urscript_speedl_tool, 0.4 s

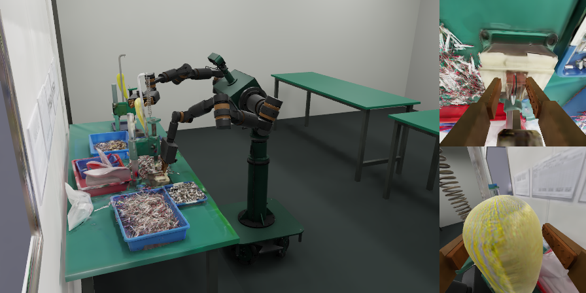R -389 452 1809, -7 7 -100, -99 15 8, 61. L -281 773 1781, -25 96 -9, 38 1 -93, 26. Base. Camera 845, 0 34 94, 100 0 0

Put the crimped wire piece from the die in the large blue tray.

speedl(in_tool([0.000, 0.000, 0.000, 0.00, 0.00, 0.00]), a=5) # right
rq_move(43) # right
speedl(in_tool([0.011, 0.004, 0.000, 0.00, 0.00, 0.01]), a=5) # left
rq_move(214) # left
set_base([0.000, 0.000, 0.000])
